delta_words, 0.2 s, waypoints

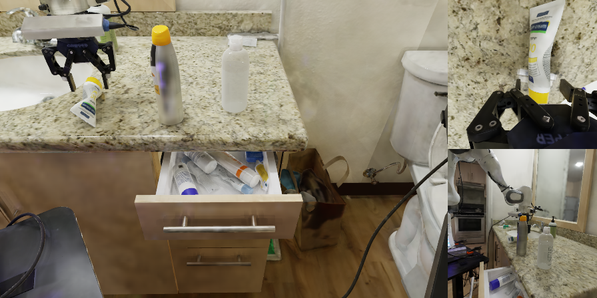R -306 354 632, 0 100 -3, -98 -1 -18, 69. Camera 386, 0 65 76, 100 0 0

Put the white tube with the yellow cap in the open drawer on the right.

R right 1 down 11 away 7 tipaway 1 cw 1 tipright 1 open 1
